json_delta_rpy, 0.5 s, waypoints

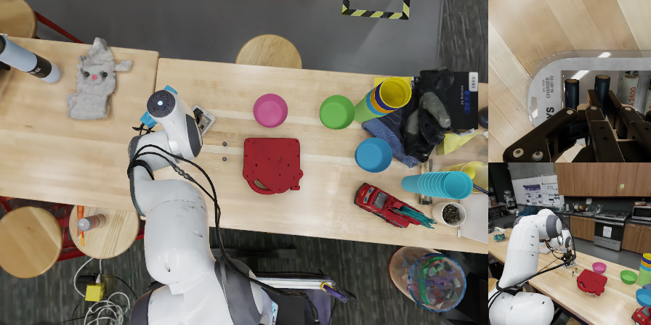R 629 205 16, 1 0 -100, 78 -63 1, 14. Camera 449 -3 963, 6 3 -100, -1 -100 -3

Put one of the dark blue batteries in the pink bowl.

{"arm": {"position": {"x": 12.0, "y": -75.3, "z": 88.4}, "rotation": {"roll": 0.0, "pitch": 0.2, "yaw": -8.4}, "grip": 0.00}}
